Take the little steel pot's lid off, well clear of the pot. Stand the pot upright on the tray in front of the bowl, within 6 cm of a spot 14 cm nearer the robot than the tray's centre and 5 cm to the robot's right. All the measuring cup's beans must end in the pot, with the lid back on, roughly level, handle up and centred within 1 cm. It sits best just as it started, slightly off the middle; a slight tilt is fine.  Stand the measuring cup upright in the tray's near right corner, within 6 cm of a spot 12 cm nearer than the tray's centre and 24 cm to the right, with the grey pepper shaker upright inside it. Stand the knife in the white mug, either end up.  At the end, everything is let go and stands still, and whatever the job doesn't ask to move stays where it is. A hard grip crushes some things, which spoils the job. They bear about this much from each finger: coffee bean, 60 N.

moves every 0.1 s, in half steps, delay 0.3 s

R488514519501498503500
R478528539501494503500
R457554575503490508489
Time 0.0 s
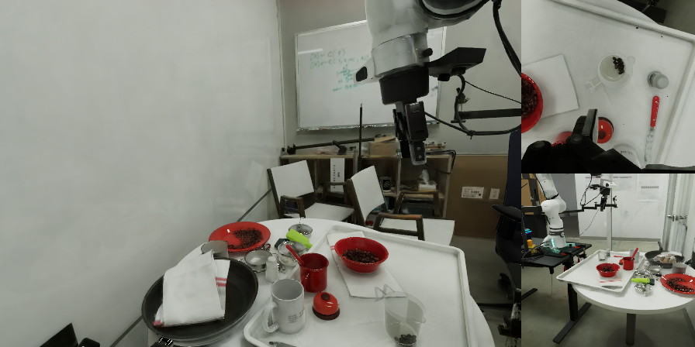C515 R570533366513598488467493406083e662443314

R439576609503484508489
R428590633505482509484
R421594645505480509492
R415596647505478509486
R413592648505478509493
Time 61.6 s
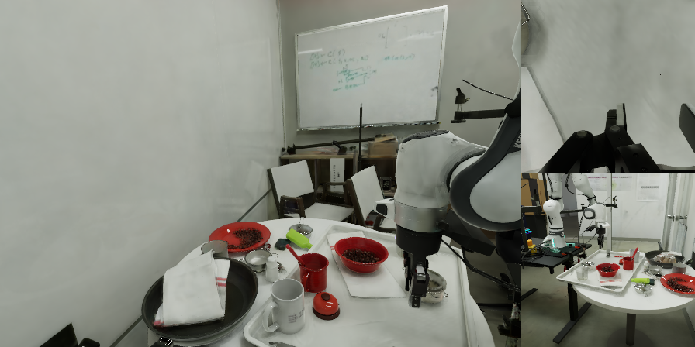C515 R571605361500600500460499408045e631450327

R442526447501512496500
R465518475501510496500
R479508494501508498500
R487498501502506501500
R490490503502506501500
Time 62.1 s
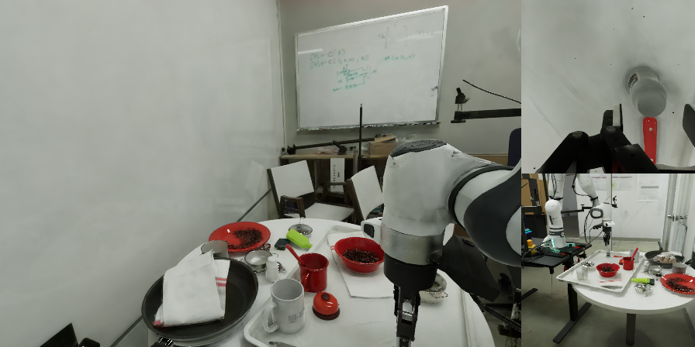C515 R556607342500600499452499412048e624452322

R491488501501506503500
R493486501501506503500
R496488500
R498490499
R500490500
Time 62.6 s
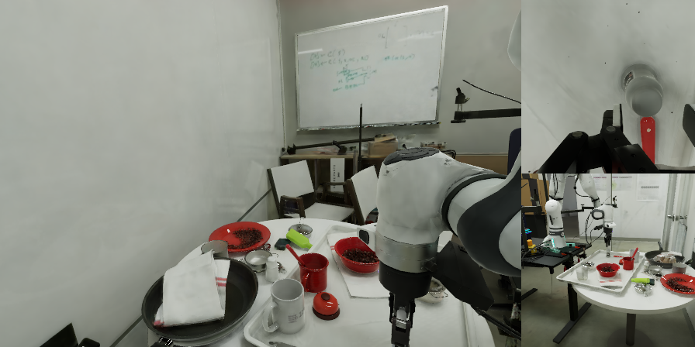C515 R555609341501600500451500413048e621454322

R501492498
R503492499
R504494500
R507498499
R507500499
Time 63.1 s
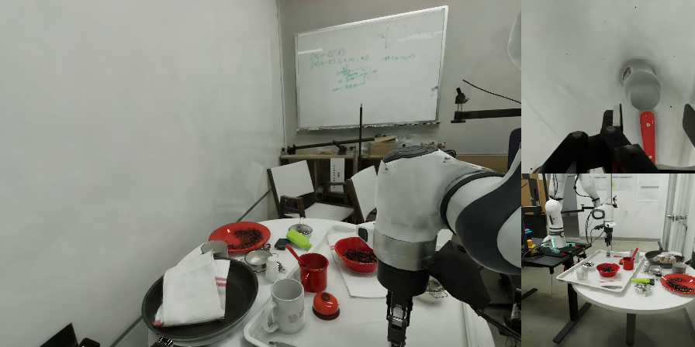C515 R554608342500600500449500414048e621454322

R507500499
R507500499
R504500500
hold
hold
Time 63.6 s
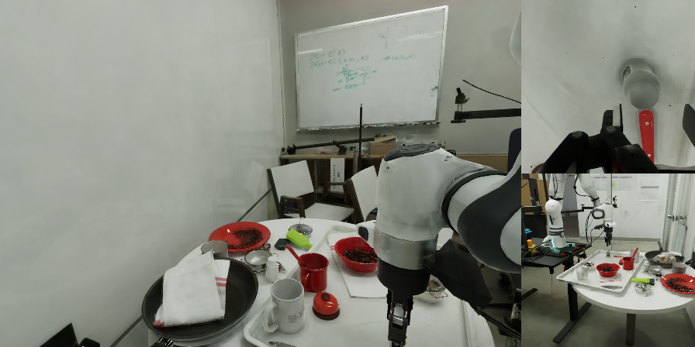C515 R554608341499600500449500414048e622453322

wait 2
R502512501
R502524501
R502542501
R499558502
R494562504
R490560503
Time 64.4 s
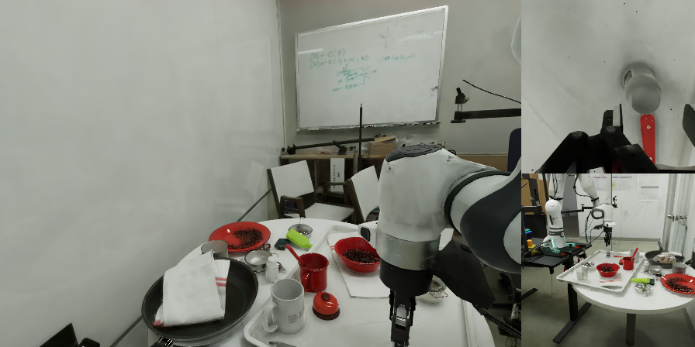C515 R555608341500600500449500414048e622454322

R488546502
R484534502
R480524501
R480518503
R480518503
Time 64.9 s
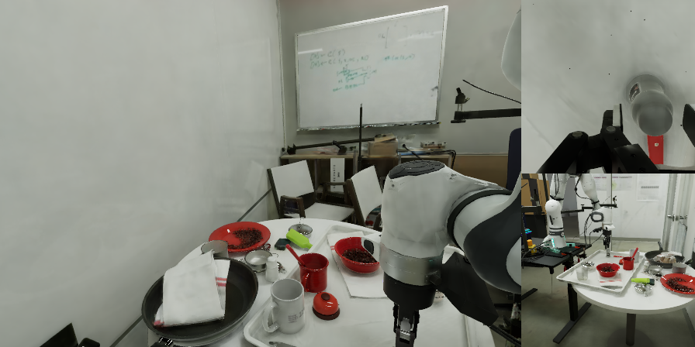C515 R557615341501600501449502414048e617456322

R480518503
R484518502
R490514504
R494508504
R497502501
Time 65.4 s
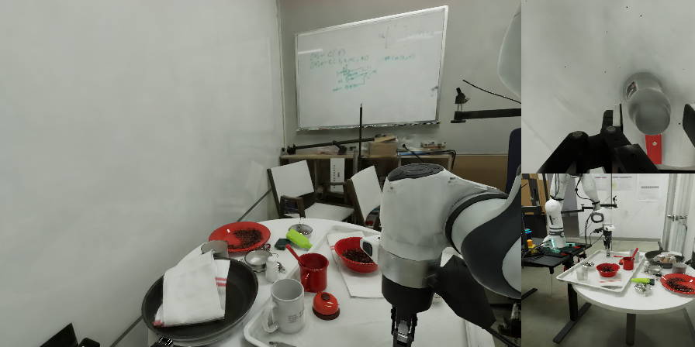C515 R556616341500600501449501414048e616457322

R500498500
R501496498
R503496499
R503496499
R503496499
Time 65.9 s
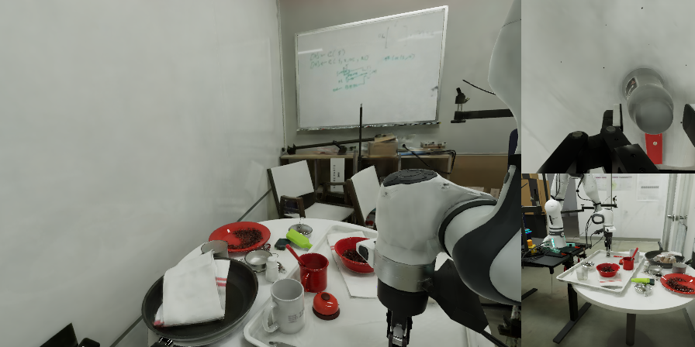C515 R554618342500600500449500414048e614459323

R503496499
R503496499
R503496499
R503496499
R503496499500500500460
R503496499500500500460
R503496499500500500460
R503496499500500500465
R503496499500500500471
R504496500500500500471
R504498500501500498471
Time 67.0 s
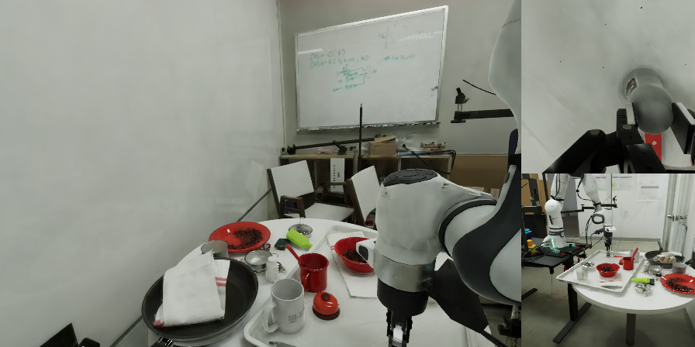C515 R554618342500600500449500414029e614459323

R504498500
hold
hold
hold
R503486503
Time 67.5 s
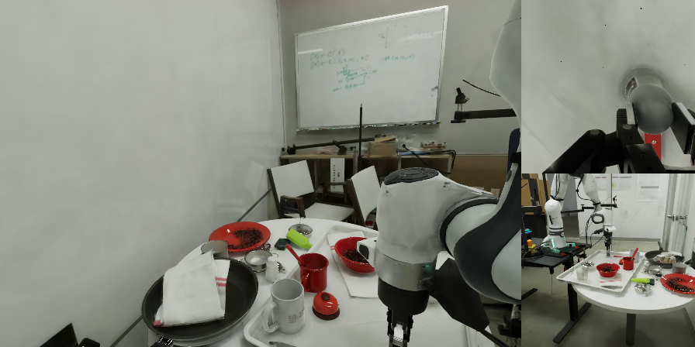C515 R554617342499600500449500414029e614458323

R505470504
R516430524
R528394543
R548376569
R562370587
R579390605499502502490
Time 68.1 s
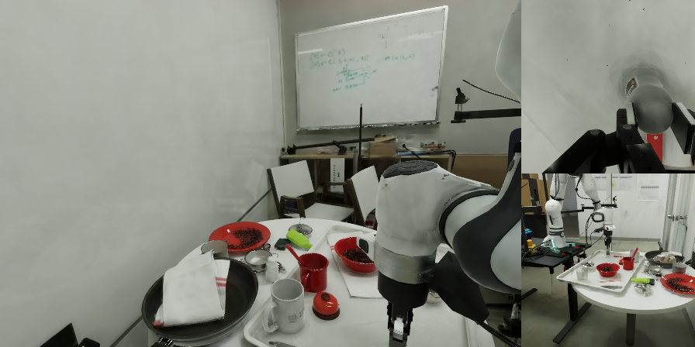C515 R555613343501600500449501414029e618456323

R589414617
R599446634
R604470645500500500490
R604488654500502500490
R603496657
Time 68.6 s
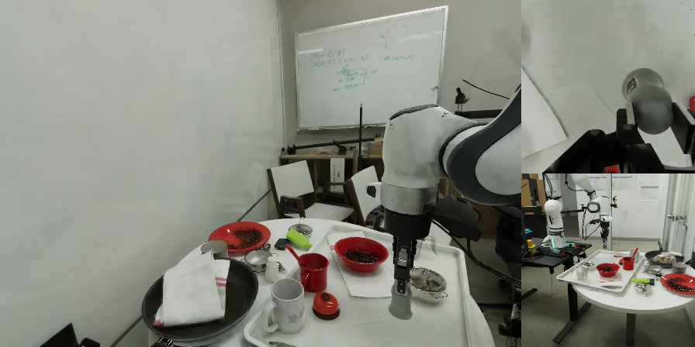C515 R566593361500600500447500415029e639447325

R601500661503502499490
R598500664
R593500671501502498490
R591504676
R591508681501502496490
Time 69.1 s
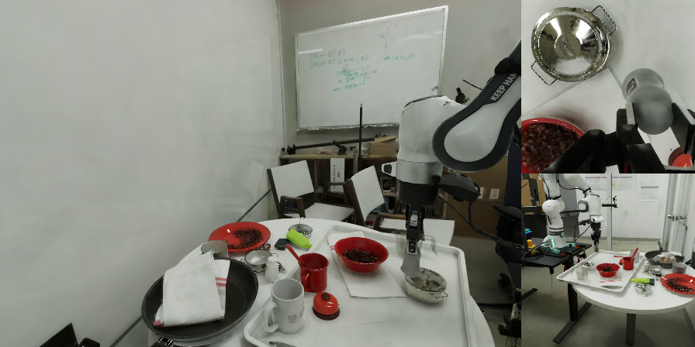C515 R587590389499600499445499416029e647446329

R590512685502502494490
R584516672502502494490
R576518660500502494490
R555518627500500494490
R536518598500500494490
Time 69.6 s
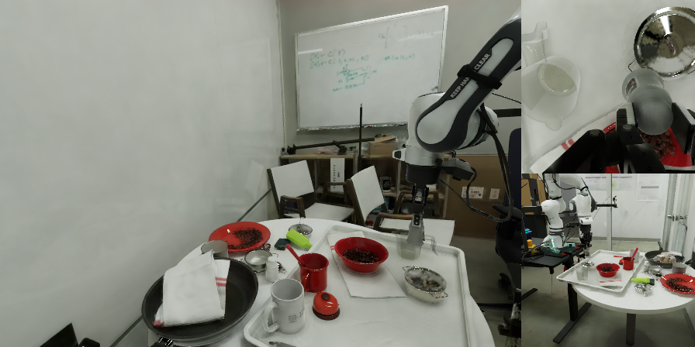C515 R607588417497600500443498418029e646448336

R516518567500498494490
R504516545
R498514532
R499512525
R499512525
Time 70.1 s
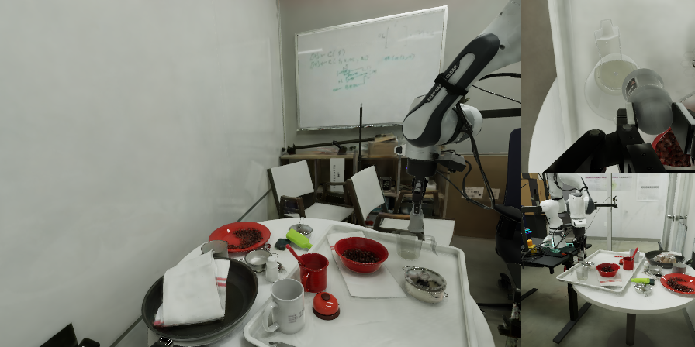C515 R617589434499600500441499419029e640452344

R500512522
R500510515
R501506509
hold
hold
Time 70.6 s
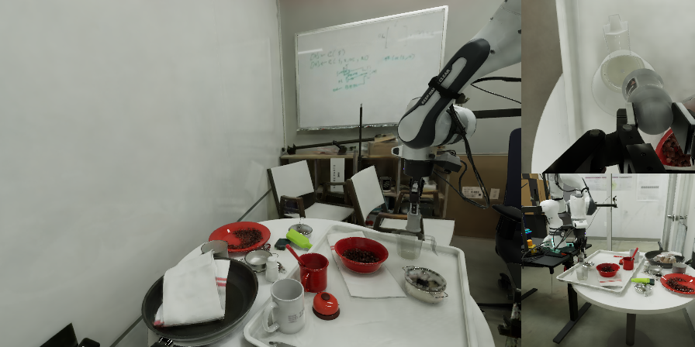C515 R616590437500600500442500418029e638453346

R499496497
R500496496
R500496496
R500496496
R500496496
R500496496
R500496496
R500496496
R499504504
R499512513
R500538522
R501560529
R503586531
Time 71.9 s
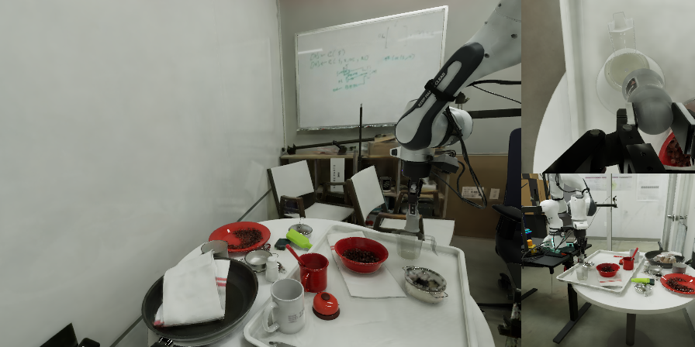C515 R616591438500600500442500418029e637454348

R503606531
R504612527505500493490
R503610525505500493490
R504592523504500495490
R504576523
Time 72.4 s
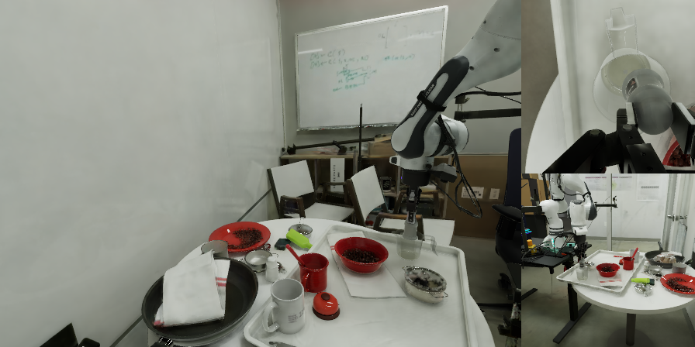C515 R616600439498600498442497419029e633458353

R504558523
R504546521
R504534521505498498490
R503526519505498498490
R503520519505500498490
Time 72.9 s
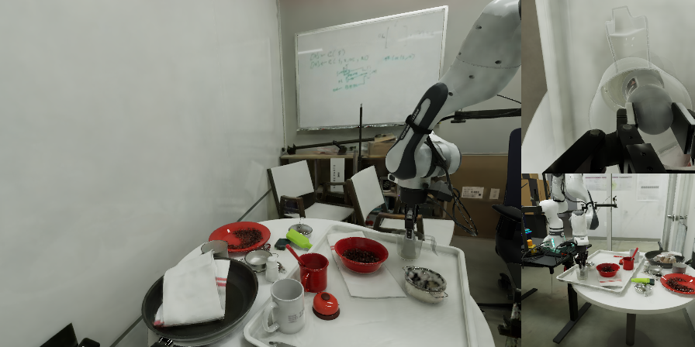C515 R616613439499600498442497419029e628465360

R504516517
R504516517504500495490
R504516517504500495490
R506516513
R504514510
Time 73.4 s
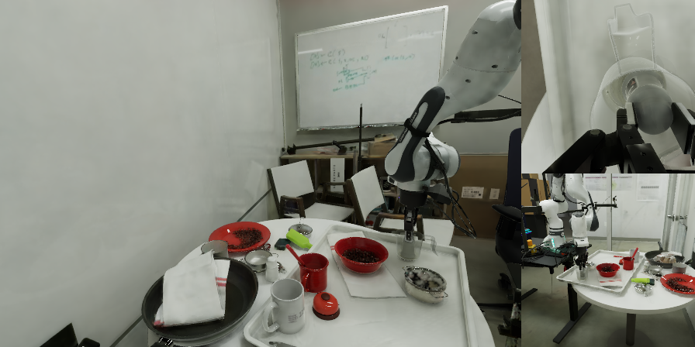C515 R616615440498600498442497419029e627467361

R502508505
hold
hold
hold
hold
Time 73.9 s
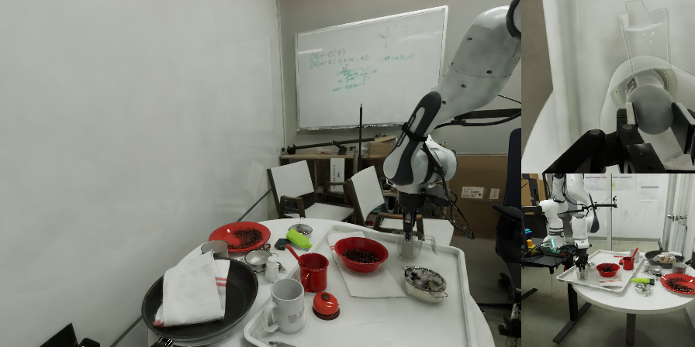C515 R616617442500600500442500419029e626468362

R501500498500500500514
R501500498500500500508
R501500498500500500508
hold
hold
R500496500
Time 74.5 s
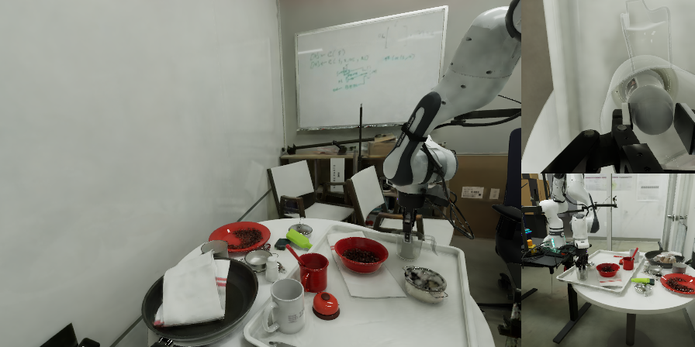C515 R616617442500600500442500418036e626468362

R500494500
R501496498
R501496498
R501496498
R499496497
R498482499
R498468499
R498428499
R498394495
R491374479
R483366463
R451400422497498503500
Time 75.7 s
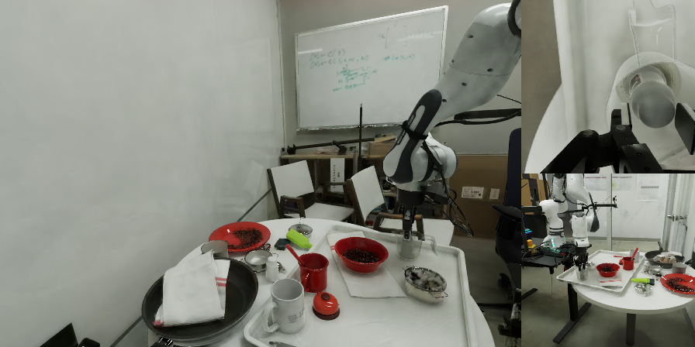C515 R616613444500600501442501418036e626467360

R424438388497494503500
R397478353497492501500
R383502339497490501500
R377512339499490502500
R376514343501490503500
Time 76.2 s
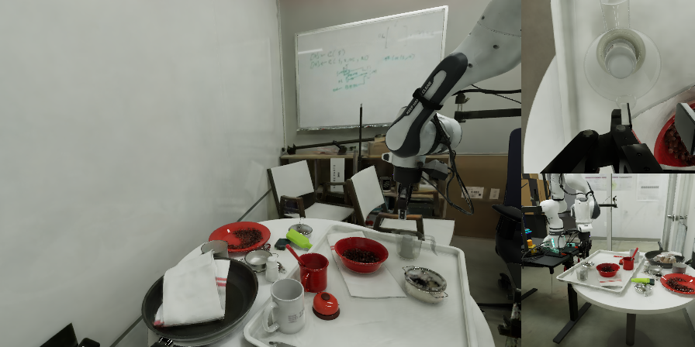C515 R607595437498600502444500417036e632457349

R380512349503490503500
R381510351503490503500
R380508353503490503495
R379508355503490503495
R378510359505490504500
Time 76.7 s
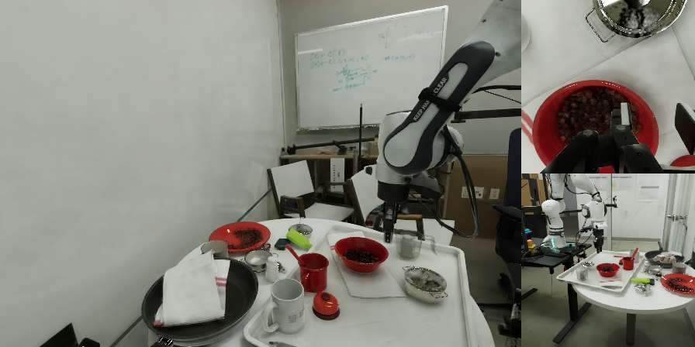C515 R581598408497600501449499414036e629453338

R379512361505492504500
R381522366504492501500
R383534372504492501500
R386558386504492500500
R389578395504494500500
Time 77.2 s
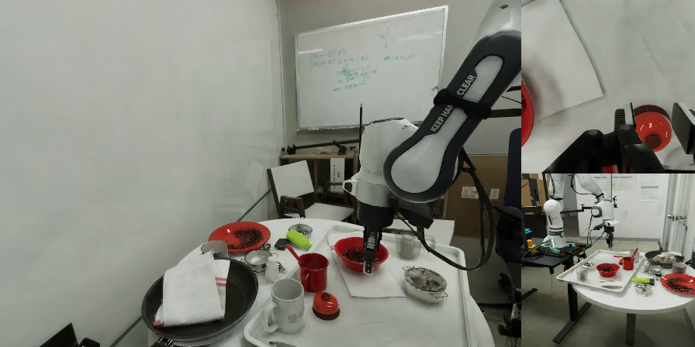C515 R556599380493600502455498411031e624454329

R401598413
R413608427e395580493
R435596452e414572500
R453580473
R469552492
